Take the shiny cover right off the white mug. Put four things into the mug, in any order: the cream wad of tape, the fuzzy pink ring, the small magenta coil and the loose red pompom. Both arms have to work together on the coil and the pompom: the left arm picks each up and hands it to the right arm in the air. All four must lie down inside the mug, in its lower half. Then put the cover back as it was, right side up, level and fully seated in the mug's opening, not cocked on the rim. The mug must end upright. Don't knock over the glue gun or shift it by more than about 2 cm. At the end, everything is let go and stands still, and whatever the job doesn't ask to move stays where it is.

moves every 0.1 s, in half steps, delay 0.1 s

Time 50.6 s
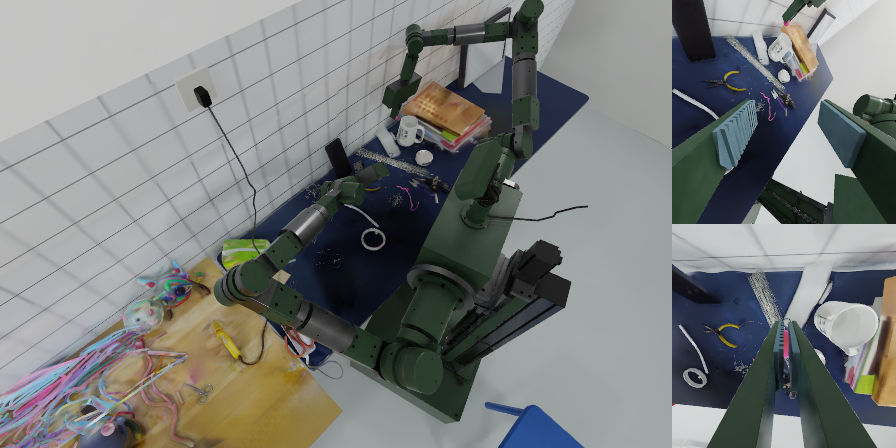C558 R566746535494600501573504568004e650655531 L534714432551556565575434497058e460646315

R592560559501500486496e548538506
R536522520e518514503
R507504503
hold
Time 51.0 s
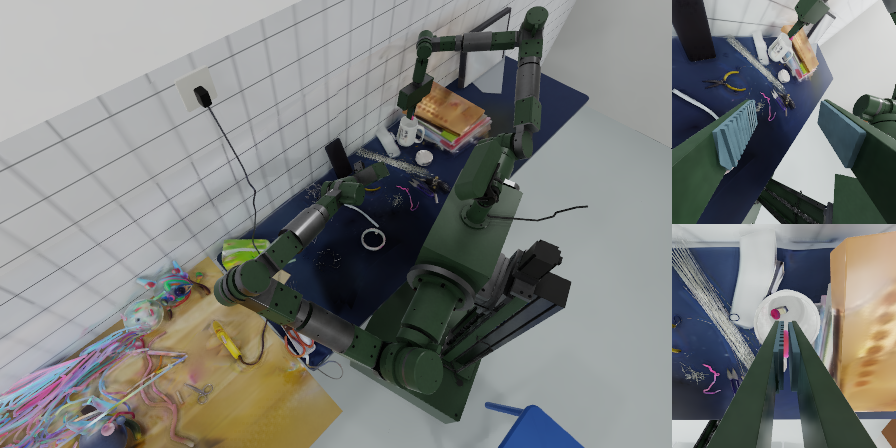C558 R578753541500600500573499568004e658661532 L534714432551556565575434497058e460646315

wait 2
R501510502
R501520502
R501526502
R503528501502500499496
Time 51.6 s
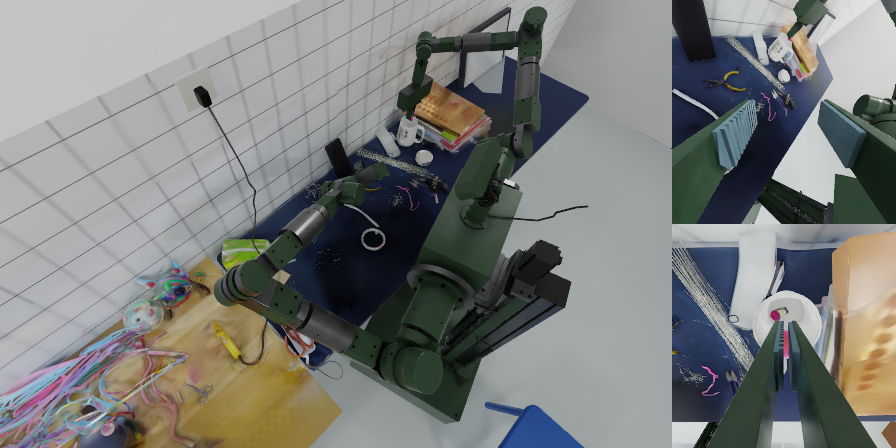C558 R578756542500600501573499568004e657662533 L534714432552556565575434497058e460646315

R503518501
R503518501501500497496
R501524502502500496496
R501518502
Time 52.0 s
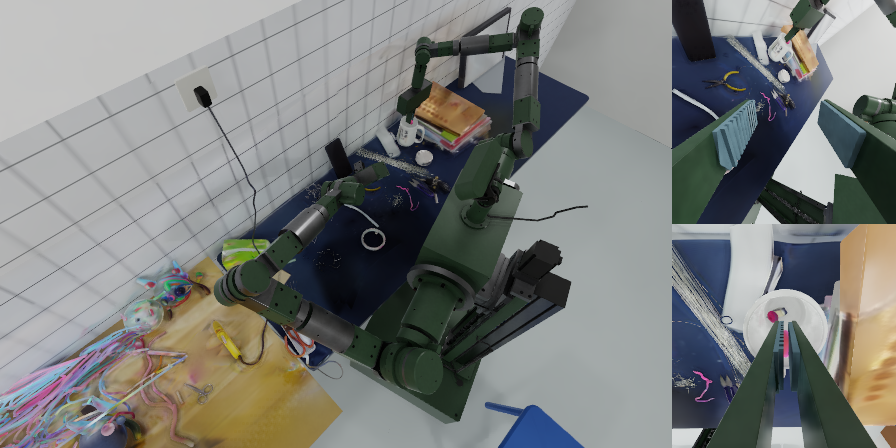C558 R578761542502600502573497568004e656662533 L534714432552556565575434497058e460646315

R503516501
R504524502503500498496
R501516502
R500516500
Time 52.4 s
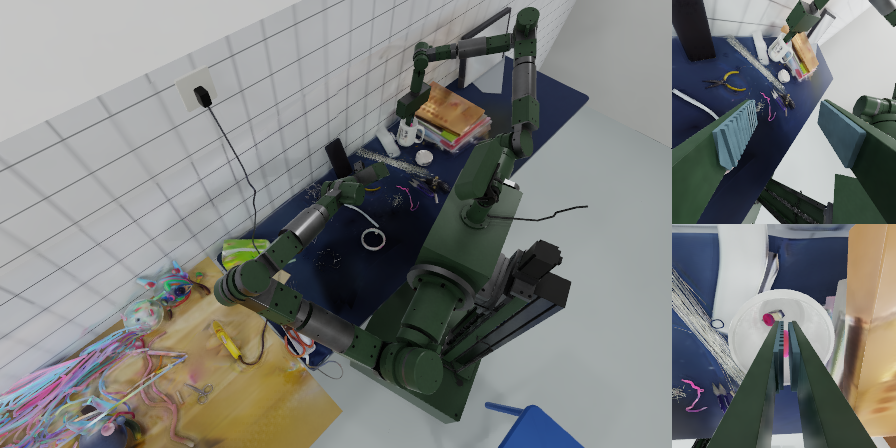C558 R579765542503600503573495568004e654663534 L534714432552556565575434497058e460646315

R503524501501500497496
R503518501
R501518502503500498496
R501524502
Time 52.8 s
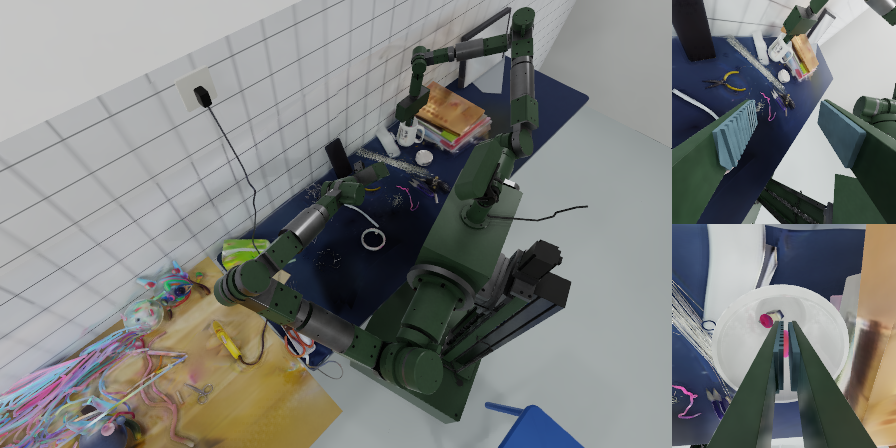C558 R579768543504600505573494568004e652663535 L534714432552556565575434497058e460646315

R503516501
R503516501501500497496
R504524502502500496496
R503518501
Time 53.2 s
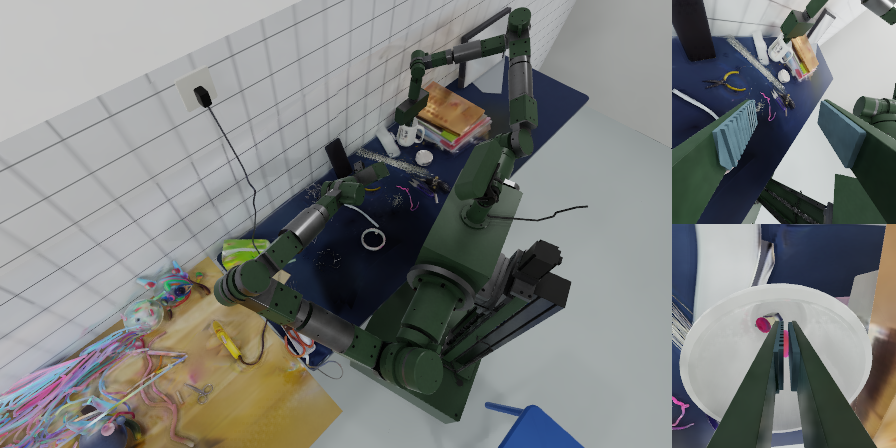C558 R580773543506600506573492568004e650663535 L534714432552556565575434497058e460646315

R503516501501500497496
R501518502502500496496
R501512502502500499515
R500504500500500500515
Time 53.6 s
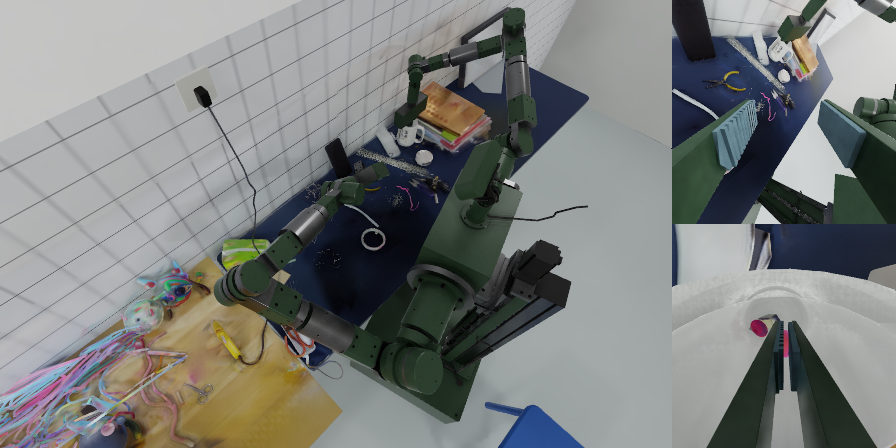C558 R580776543508599507572489568012e647663536 L534714432552556565575434497058e460646315

R500500500500500500507
hold
hold
hold
